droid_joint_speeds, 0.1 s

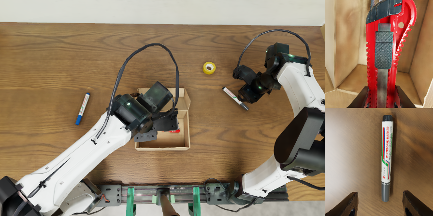R joints -13 108 82 -60 -7 -58, 360 -316 87, 8 11 -99, 69 -72 -2, 44. L joints -43 85 71 -65 1 42, 216 53 152, 13 -12 -98, -99 -11 -12, 25. Camera 60 29 788, 33 -4 -94, -1 -100 3

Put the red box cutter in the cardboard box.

[0.01, 0.00, -0.02, 0.00, 0.01, 0.00, 0.54, 0.00, 0.12, 0.03, 0.10, 0.01, 0.12, 1.00]
